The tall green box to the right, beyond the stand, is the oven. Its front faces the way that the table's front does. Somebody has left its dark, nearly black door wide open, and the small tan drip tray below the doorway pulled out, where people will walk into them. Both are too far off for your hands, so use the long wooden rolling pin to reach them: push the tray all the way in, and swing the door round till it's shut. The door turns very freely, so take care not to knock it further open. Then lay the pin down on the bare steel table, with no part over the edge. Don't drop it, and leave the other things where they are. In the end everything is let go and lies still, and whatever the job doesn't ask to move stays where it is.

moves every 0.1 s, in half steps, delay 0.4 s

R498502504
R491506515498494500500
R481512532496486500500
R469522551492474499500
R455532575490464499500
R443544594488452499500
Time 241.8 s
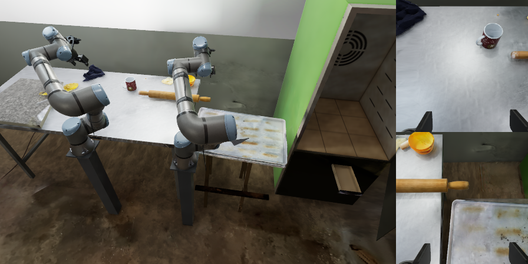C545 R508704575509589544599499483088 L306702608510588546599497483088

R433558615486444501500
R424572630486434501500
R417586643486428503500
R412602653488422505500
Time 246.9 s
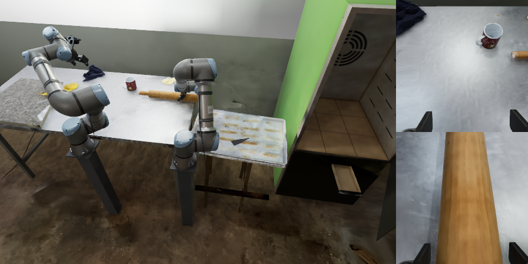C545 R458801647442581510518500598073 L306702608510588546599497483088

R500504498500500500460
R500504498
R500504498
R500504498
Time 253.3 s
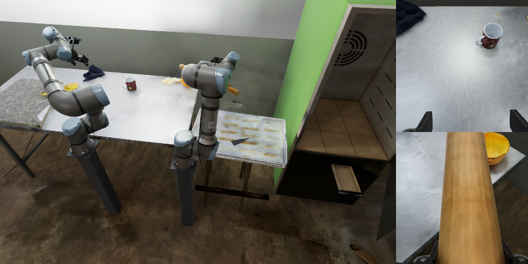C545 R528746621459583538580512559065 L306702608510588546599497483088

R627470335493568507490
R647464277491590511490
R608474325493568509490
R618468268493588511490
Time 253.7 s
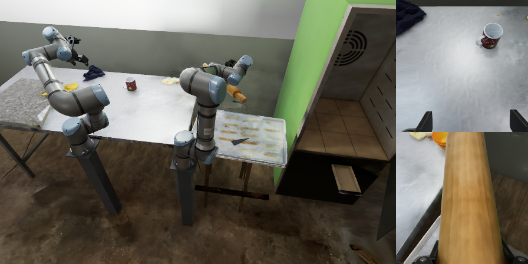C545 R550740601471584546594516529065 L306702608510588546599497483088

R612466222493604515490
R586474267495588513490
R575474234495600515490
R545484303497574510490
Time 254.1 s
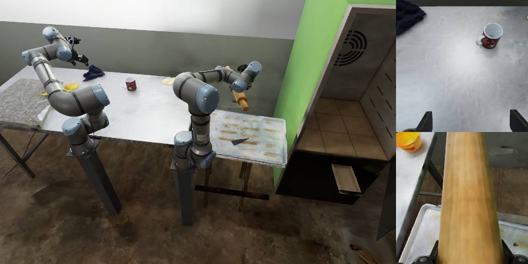C545 R566735578484584551598520497065 L306702608510588546599497483088

R536486273499586512490
R520488253499594512490
R511492298501576510490
R497494285501582512490
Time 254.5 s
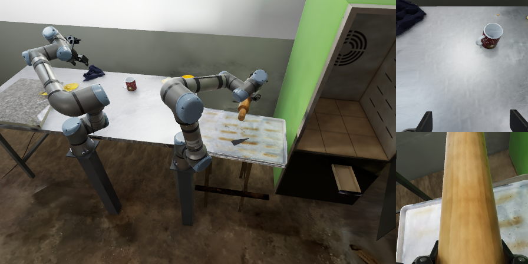C545 R577731547501585553588525459065 L306702608510588546599497483088

R482496291503582512490
R472498292503584512490
R463500307503580510490
R462502339503568508490
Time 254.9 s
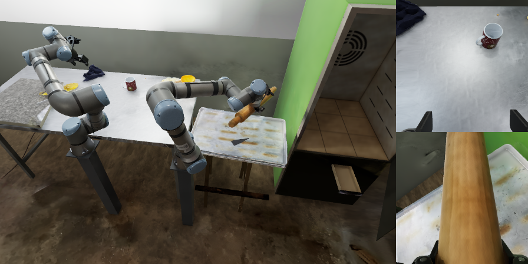C545 R580729521515585550567529432065 L306702608510588546599497483088

R466504381503552506490
R477506424502534504490
R486506455500520504490
R492506477500510502490
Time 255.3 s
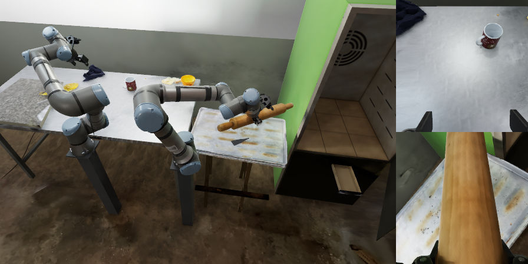C545 R577728497528585545540532414065 L306702608510588546599497483088

R495506488
R497506494
R498506496
R500504498
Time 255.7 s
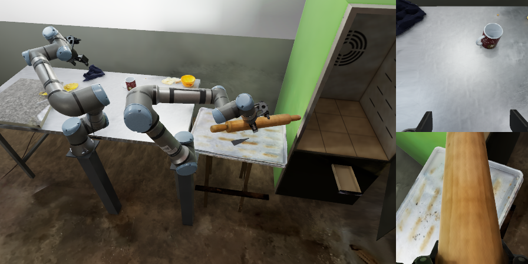C545 R574728488532585541527533410065 L306702608510588546599497483088

hold
hold
hold
hold
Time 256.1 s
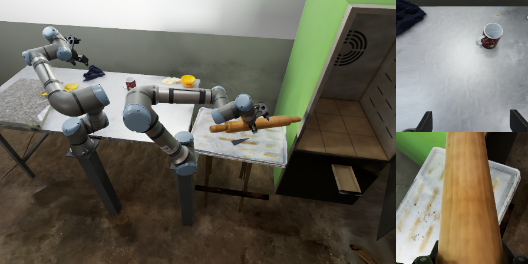C545 R574729487532585541526533410065 L306702608510588546599497483088

R506500499
R522498498
R546498494498502502490
R577496487496502502490
R613500479492504503490
R646508472490504503490
R677522463488506503490
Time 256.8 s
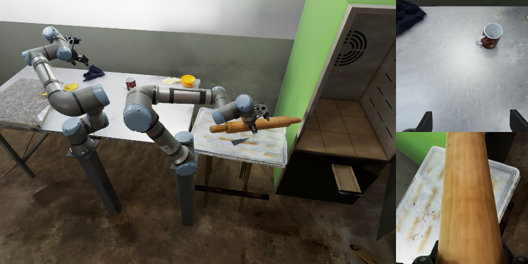C545 R575730487532586541526533409065 L306702608510588546599497483088

R705540454486506505490
R728562444487506507490
R745590434485506508490
R692578445488506505490
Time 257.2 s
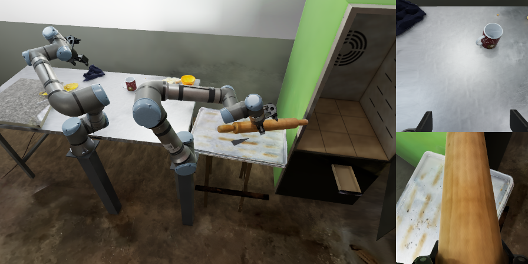C545 R589730484531587537524531408065 L306702608510588546599497483088

R699602437488506505490
R704630428489506507490
R663608440490504505490
R676640429489504507490
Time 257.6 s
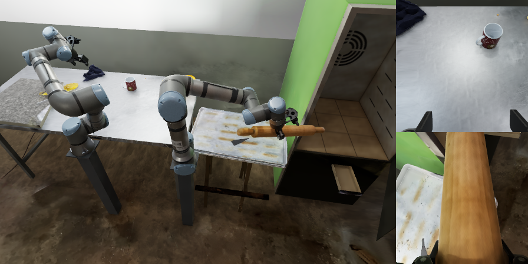C545 R616738478529590531520526406065 L306702608510588546599497483088

R681672418487506507490
R644642434491504507490
R651674421489504507490
R648702413489504507490
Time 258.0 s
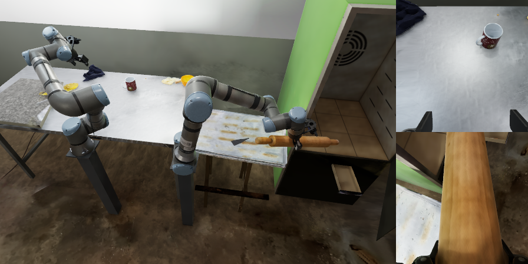C545 R638752470527592527518522404065 L306702608510588546599497483088

R616664429491504507490
R613692421491504507490
R605710418491504507490
R600732410491504507490
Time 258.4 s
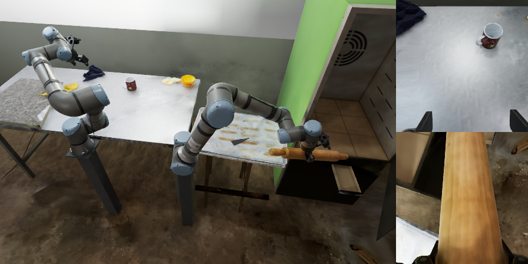C545 R657772461525594522515518403065 L306702608510588546599497483088

R575686428493504507490
R564688430493504507490
R550678435493502507490
R542672438492502505490
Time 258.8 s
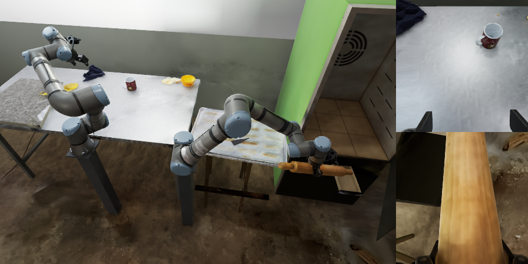C545 R670796452522596517513515402065 L306702608510588546599497483088

R533652445494502505490
R522616458494502503490
R513576473
R508544483
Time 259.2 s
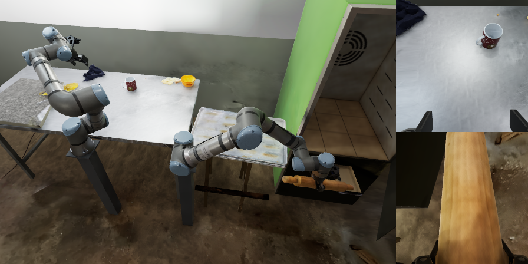C545 R678819444519597514511512401065 L306702608510588546599497483088

R505522491
R504510496
R504502498
hold
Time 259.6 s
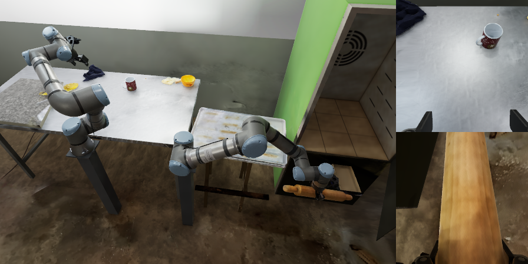C545 R680832439518598512510510401065 L306702608510588546599497483088

hold
hold
hold
hold
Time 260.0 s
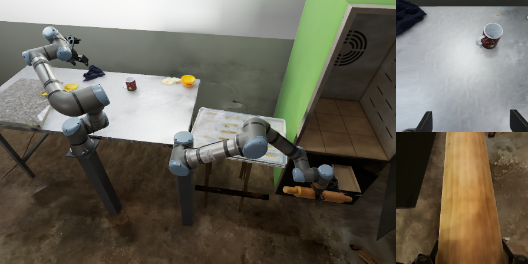C545 R680834438518598512510510401065 L306702608510588546599497483088

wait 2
R501502506502498502490
R503502512
R508502521502494504490
R513504531502492504490
R516502541504490504490
R519502546504490502490
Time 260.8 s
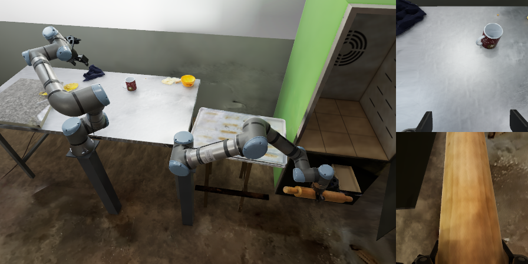C545 R681833438518598512510510401065 L306702608510588546599497483088

R521502548504488502490
R521502548504488502490
R521502548504488502490
R521502550506488501490
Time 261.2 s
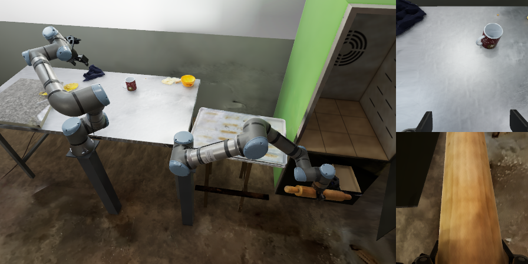C545 R682833442516598513513511402065 L306702608510588546599497483088

R521502550506488501490
R523500550506488501490
R523500550504488502490
R523500550504488502490
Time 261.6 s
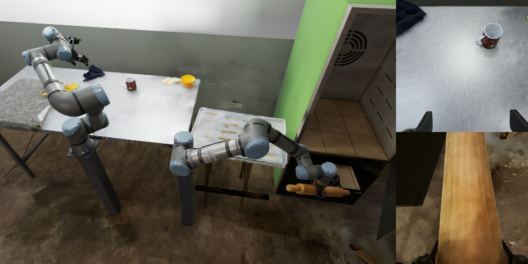C545 R685834447515598516518513402065 L306702608510588546599497483088

R523500550504488502490
R525500550504488502490
R525500550504488502490
R525500550504488502490
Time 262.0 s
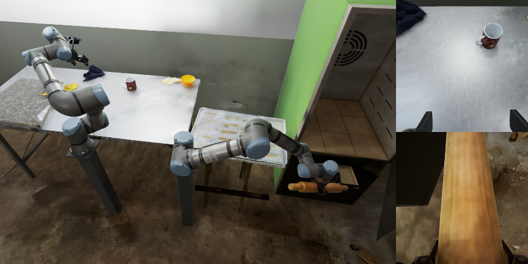C545 R688834452514597518522515404065 L306702608510588546599497483088

R518500538504490502490
R518502536504492502490
R517502534504492502490
R515502531504492502490
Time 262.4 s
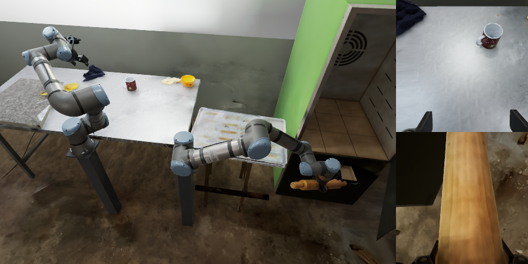C545 R691834457512597520526517405065 L306702608510588546599497483088

R515502533504492502490
R515500533502492502490
R513500533502494502490
R511500527
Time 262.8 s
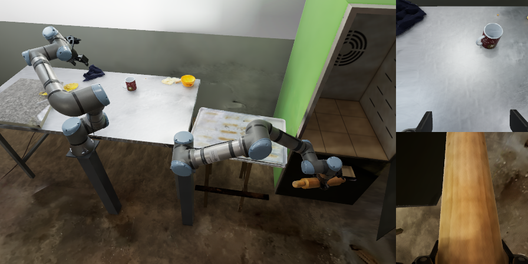C545 R693834461511597522530518406065 L306702608510588546599497483088

R510500525502496502490
R510502523
R510502523502496500490
R508502523
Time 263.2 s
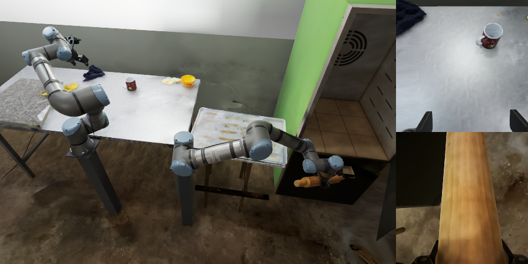C545 R695834464510597523532519407065 L306702608510588546599497483088

R508500523502496500490
R508500521
R506500520502496502490
R506500520
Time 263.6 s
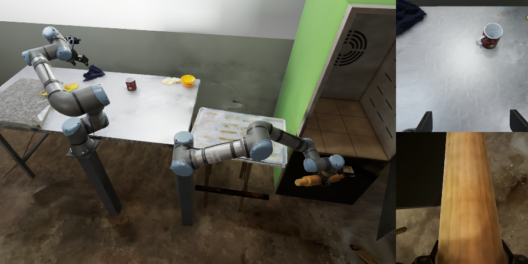C545 R696834466509597524533520408065 L306702608510588546599497483088

R506500518
R504500518
R504502516502496500490
R503502514
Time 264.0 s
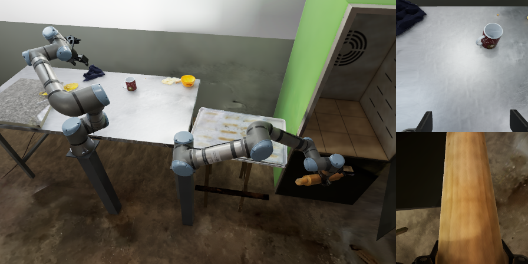C545 R697834468509596525534520408065 L306702608510588546599497483088

R503502514
R503500514
R503500514
R503500514
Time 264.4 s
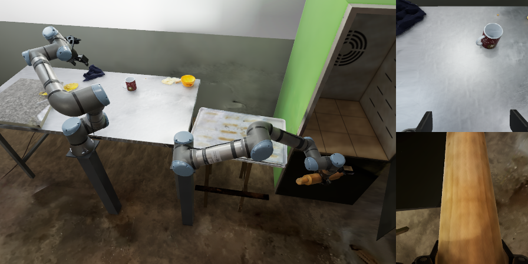C545 R697834469509596525535521409065 L306702608510588546599497483088

R503500514
R503500514
R503500514500498502490
R503500514
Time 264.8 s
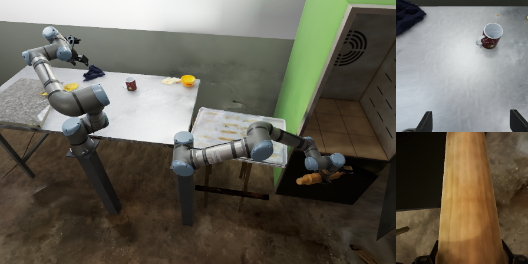C545 R698834470509596525536521409065 L306702608510588546599497483088

R503500512
R503502510
R501502508
R501502506
